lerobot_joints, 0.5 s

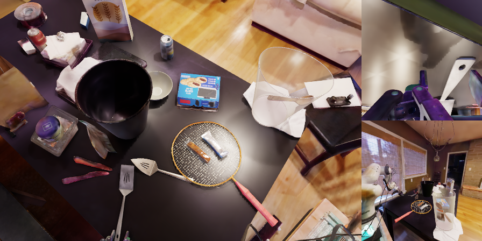R joints 54 51 -4 -92 -54 122 134, 527 403 17, 51 -50 -70, 69 72 -1, 48. Camera 373 244 959, 35 -30 -89, -65 -76 0
{"j1.pos": 53.6, "j2.pos": 51.4, "j3.pos": -3.8, "j4.pos": -91.5, "j5.pos": -53.9, "j6.pos": 122.2, "j7.pos": 133.9, "grip.pos": 54}

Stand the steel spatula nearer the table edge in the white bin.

{"j1.pos": 53.6, "j2.pos": 52.0, "j3.pos": -3.9, "j4.pos": -90.9, "j5.pos": -54.0, "j6.pos": 122.4, "j7.pos": 134.2, "grip.pos": 54}
